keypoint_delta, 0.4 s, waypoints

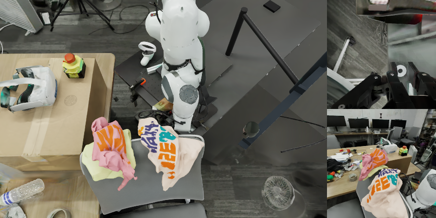R 68 1071 458, -6 100 7, 76 0 65, 17. Camera 1093, 0 89 45, 100 0 0

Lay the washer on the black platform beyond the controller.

R489446516503494551482493522
